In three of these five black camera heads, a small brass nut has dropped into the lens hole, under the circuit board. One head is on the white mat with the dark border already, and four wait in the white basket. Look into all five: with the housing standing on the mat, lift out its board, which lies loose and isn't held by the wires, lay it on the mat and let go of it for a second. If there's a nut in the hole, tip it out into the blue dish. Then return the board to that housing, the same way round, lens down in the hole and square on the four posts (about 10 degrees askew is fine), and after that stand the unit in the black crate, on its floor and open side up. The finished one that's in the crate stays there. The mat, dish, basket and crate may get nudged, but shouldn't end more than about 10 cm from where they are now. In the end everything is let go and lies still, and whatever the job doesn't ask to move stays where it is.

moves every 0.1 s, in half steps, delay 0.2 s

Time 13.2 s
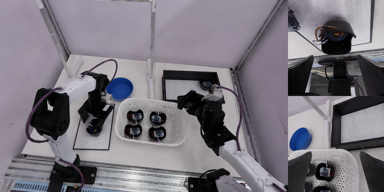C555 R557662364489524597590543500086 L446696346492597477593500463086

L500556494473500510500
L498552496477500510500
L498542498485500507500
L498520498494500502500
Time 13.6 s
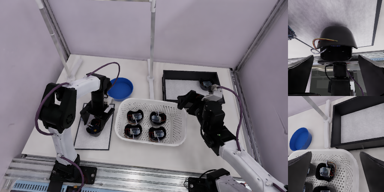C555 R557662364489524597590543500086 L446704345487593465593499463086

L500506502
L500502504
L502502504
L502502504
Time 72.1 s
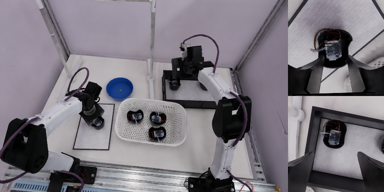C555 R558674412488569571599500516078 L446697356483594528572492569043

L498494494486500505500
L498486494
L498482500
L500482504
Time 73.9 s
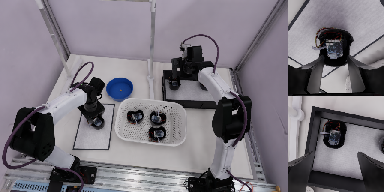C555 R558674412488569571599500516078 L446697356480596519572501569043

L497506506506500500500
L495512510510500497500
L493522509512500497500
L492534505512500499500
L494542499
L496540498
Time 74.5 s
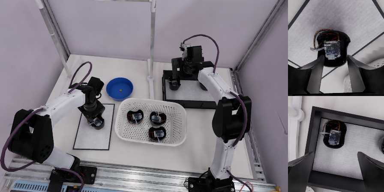C555 R558674412488569571599500516078 L446697357481595523572497570043

L498530500
L496526498
L496522496
L494522495
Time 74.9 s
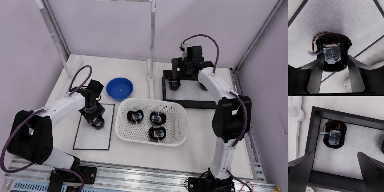C555 R558674412488569571599500516078 L446699358482595526571494570043

L493522493
L493522491
L493520491
L496512496
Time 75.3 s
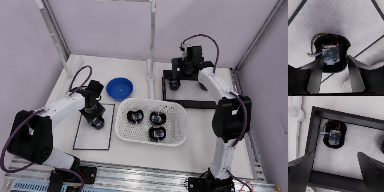C555 R558674412488569571599500516078 L446701357482595526571494570043

L496506500
L498504500
L498504498
L498504498
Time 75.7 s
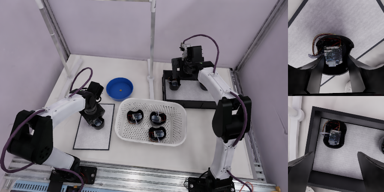C555 R558674412488569571599500516078 L445702357482595526572495569043

L498504498
hold
hold
L500506496496500500500
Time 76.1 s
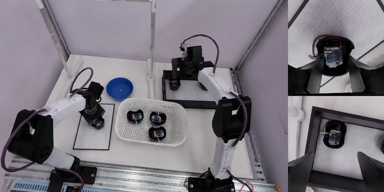C555 R558674412488569571599500516078 L445702357481595526572496569043

L500510494
L499516492492500501500
L499518492492500501500
L500518494492500501500
L500516494492500501500
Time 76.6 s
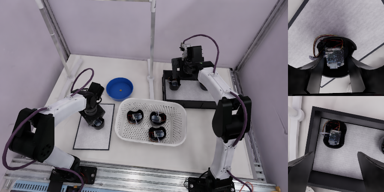C555 R558674412488569571599500516078 L445704356480595523572498569043

L500510496
L500504498
hold
hold
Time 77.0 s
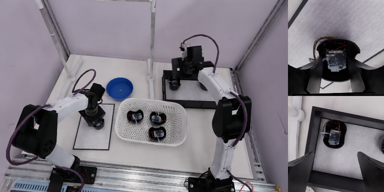C555 R558674412488569571599500516078 L445706356479596520572501569043

hold
L500500498498498500480
L502500498498498500480
L502500498498498498485
L502500498498498498489
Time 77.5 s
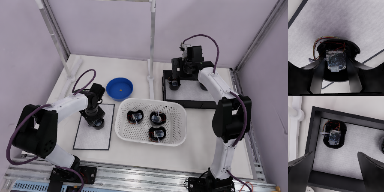C555 R558674412488569571599500516078 L445706356479596520572501569035

L502500500498498498489
L502500500500498498489
L502490504504498498490
L505482508508500495490
L505460514517500493490
L508438519527500490490
L502410506535498489490
L497396488539498491490
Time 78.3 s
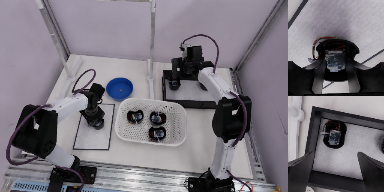C555 R558674412488569571599500516078 L445704356480595523572498569035

L476432428516500503490
L457478371493500517490
L452534353476500524490
L455564363472500526490
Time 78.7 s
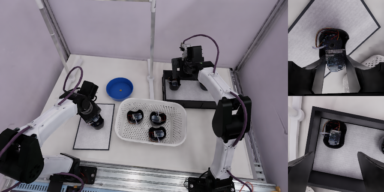C555 R558674412488569571599500516078 L443691352483591537571485569035

L465570415482498520490
L478566458493498513490
L489548491503498508490
L497536510510498503490
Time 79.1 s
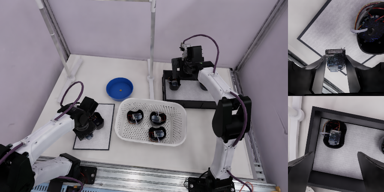C555 R558674412488569571599500516078 L437701333474594522572503569035

L501524516512500501490
L501518516512500501490
L501516514510500501490
L499514512508500503490
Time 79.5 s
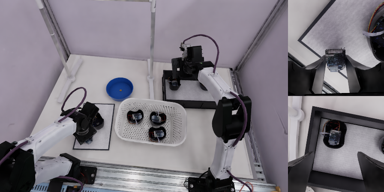C555 R558674412488569571599500516078 L437706332474594523572503570035

L499512510506500503490
L499506510506500503490
L499504508508500503490
L499502506508500503490
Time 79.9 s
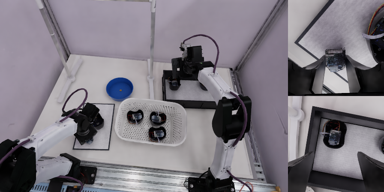C555 R558674412488569571599500516078 L437708333474594523572503570035

L497502506506500503490
L499500506506500501490
L499498506
L500498504
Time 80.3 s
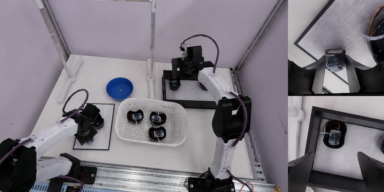C555 R558674412488569571599500516078 L437709334473593524572503570035

hold
hold
hold
hold
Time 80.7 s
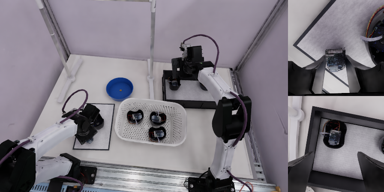C555 R558674412488569571599500516078 L437708334473593526572501570035

L500500500500502500518
L500500500500502500518
L500500500500502500516
hold
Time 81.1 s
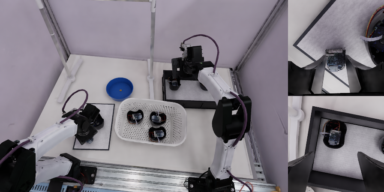C555 R558674412488569571599500516078 L437708334473593526572501570051

hold
hold
hold
hold
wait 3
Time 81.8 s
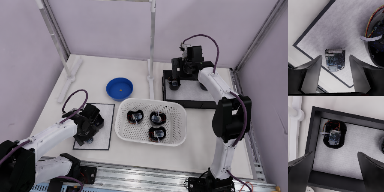C555 R558674412488569571599500516078 L437708334473592527572501570052

hold
hold
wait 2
L500500500500498500471
L500500500500498500471
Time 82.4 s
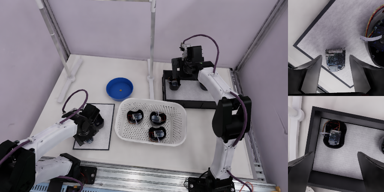C555 R558674412488569571599500516078 L437708334473592527572501569052

L500500498498498500479
L500500500500498500490
L500500500500498500490
L500500500500500500490
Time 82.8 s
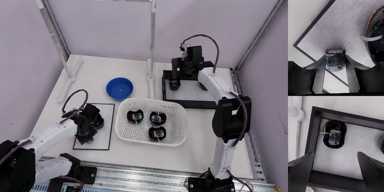C555 R558674412488569571599500516078 L437708334473592527572501569035

L500484498
L500470498
L502430506
L507392517504502498490
L524392568515508489490
L535416605523514482490
L537464611517518483490
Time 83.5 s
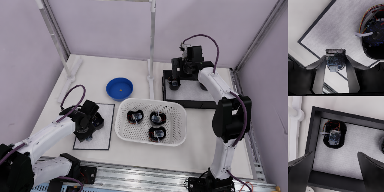C555 R558674412488569571599500516078 L439697338475592531572497569035

L542492615512520481490
L537504589507518485490
L532506568503514488490
L524498546505510490490
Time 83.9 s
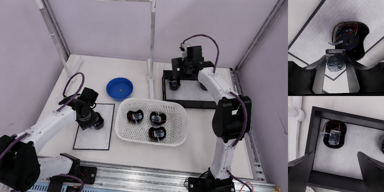C555 R558674412488569571599500516078 L442696350480592533576493565035

L519490533505506492490
L514482529507504491490
L512480525507502491490
L512480525507502493490
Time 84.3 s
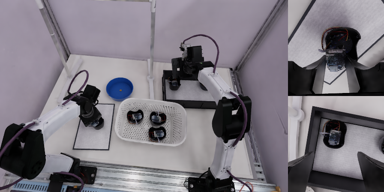C555 R558674412488569571599500516078 L443698353482593533578493563035

L512482525507502493490
L510484523507502493490
L507492513504502496490
L502498506
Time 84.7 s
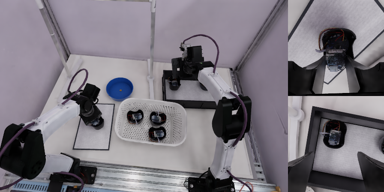C555 R558674412488569571599500516078 L444696355484592535578489562035

hold
hold
hold
hold
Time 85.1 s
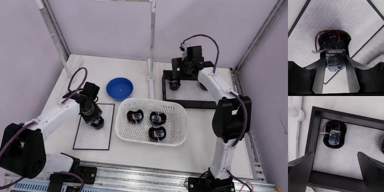C555 R558674412488569571599500516078 L445696356486592536578488561035

L498508500496500502490
L498516504492502505490
L498526504486502505490
L498534504484502505490
L500530500486500505490
L502526498488500503490
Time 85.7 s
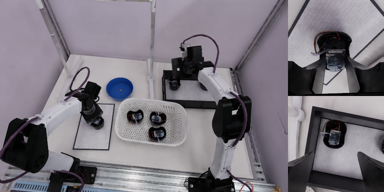C555 R558674412488569571599500516078 L445699357484594530579494561035

L504518498492500503490
L508514497
L506508498
L504504496
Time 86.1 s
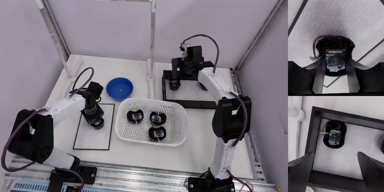C555 R558674412488569571599500516078 L445703357482595525579498561035

L504502496
L503502494
L501504494
L501502494
L501502494
L501502494
L501502494
L500504494
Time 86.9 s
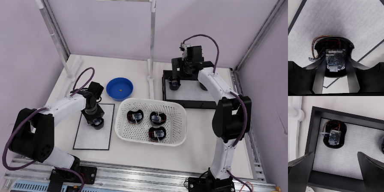C555 R558674412488569571599500516078 L445703357483595526579498561035

L498502496
L496502496
L496502496
L496504494
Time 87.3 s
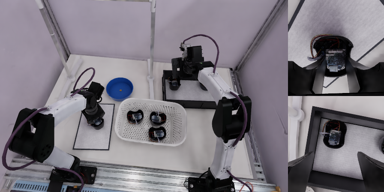C555 R558674412488569571599500516078 L446703357483595526579498561035

L495504492496500502490
L495504492
L495504492
L495504492
L495504492
L496504494
L498504494
L498504496
L498502498
hold
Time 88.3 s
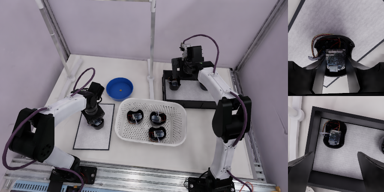C555 R558674412488569571599500516078 L445703356482595524579499561035

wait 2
L498504498
L498506498498500502490
L500510496496502502490
L500514496494500502490
L500514496
L500512496496502500490
L500506498
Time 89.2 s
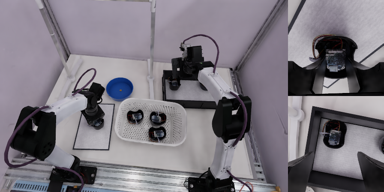C555 R558674412488569571599500516078 L445705355481596522579502561035

L500504498
hold
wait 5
R485500491500498500507 L502502500498500500514
R471500484500496500507 L502502500498500500508
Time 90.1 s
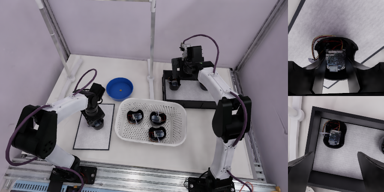C555 R558674412488569571599500516078 L445706355481596521579502561035

R435502467500490502505 L502502500500500500506
R406502452500488502500
R378494436500486502500 L502486504506500498500
R362476431506486503500 L503474508512500495500
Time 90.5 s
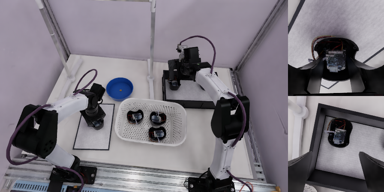C555 R550678408485572568598500521084 L445706355480596520579503561042

R358464431508486505500 L505454514519500492500
R360466429508488505500 L506434520527500490500
R366472433508490505500 L494402521539502487500
R368480433506492503500 L479380516545504486500
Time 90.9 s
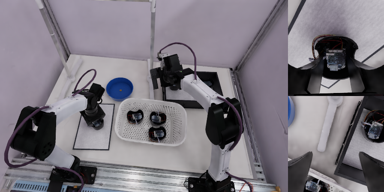C555 R525678396475572565594501535084 L445703356482595526579498561042

R368482433506492503500 L427396490530514494500
R366484435504492504500 L379426464508524503500
R365484439504492504500 L347460442489534515500
R361490443502492502500 L346480429478546520500
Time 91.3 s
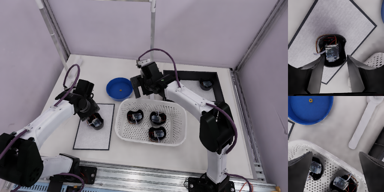C555 R502677383467571562589502545084 L436686358487588545579482559042

R365508439498492498500 L364480429479554518500
R368520435496492494500 L377472440483556517500
R372524432496492494500 L411466463493552513500
R372520432496492494500 L439460485501546510500
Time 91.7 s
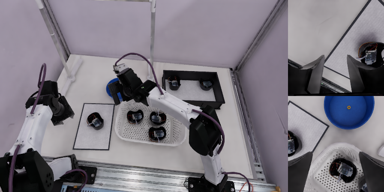C555 R476674373458568560584504554084 L409686345483593533585497552042

R376532434495492492500 L472464504504536506500
R380548438495494492500 L491472511506526503500
R411588447493500487500 L499476516508516501500
R440622459491504483500 L499476516510508499500
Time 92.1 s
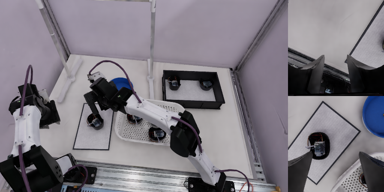C555 R451675362450567555578506563084 L402684341485593533593502537042

R480616480493508483500 L499476518510504499500
R504592498495510486500 L499476516510504499500
R515546511499510492500 L499478516508502499500
R513518515502510498500 L499484512506502500500
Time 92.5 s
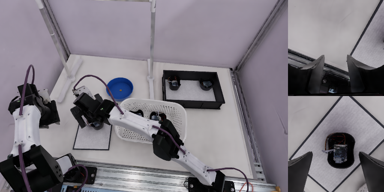C555 R442692355454573551576504564084 L402683342486593534594501534042

R509508515504508500500 L500492506
R509508515504508500500 L500498500
R509504515504508500500
R507498515504508500500
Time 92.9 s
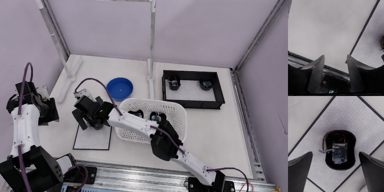C555 R443695355455574550577503564084 L402681344487592537594500533042

R507496513504506500500
R505496510
R502496504
hold
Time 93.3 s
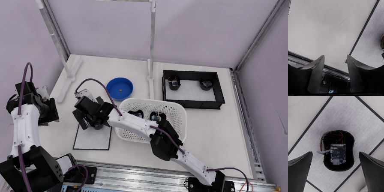C555 R444695356457573553578502562084 L402681344487592537594500533042

hold
hold
hold
R502506502
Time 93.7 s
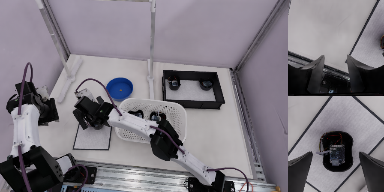C555 R444695356457573553579501562084 L402681344487592537594500533042

R502514506498498498500
R502526506498496496500
R500534506498496496500
R500550504496496494500
R498564500495496490500
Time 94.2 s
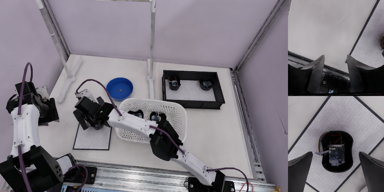C555 R444696356457573553579501561084 L402681344487592537594500533042

R500572498493496489500
R502574498493494489500
R500552498495494492500
R498526498498494496500
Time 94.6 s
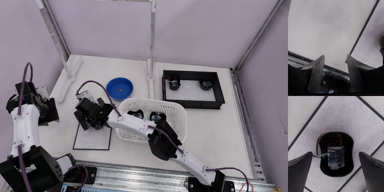C555 R444703356460575552579500561084 L402681344487592537594500533042

R496516498
R498516498498496498500
R498516498498496496500
R498518498498496496500
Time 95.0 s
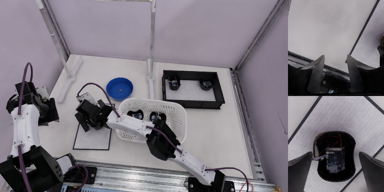C555 R444704356460575552579500561084 L402681344487592537594500533042

R498516498498496498500
R500516498498496496500
R500510498
R500506500
hold
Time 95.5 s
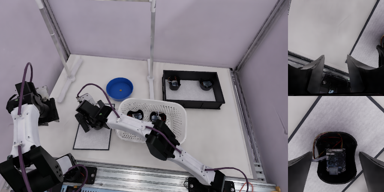C555 R444705356460576551578499562084 L402681344487592537594500533042

R504498498
R504496500
R504496500
R502494500
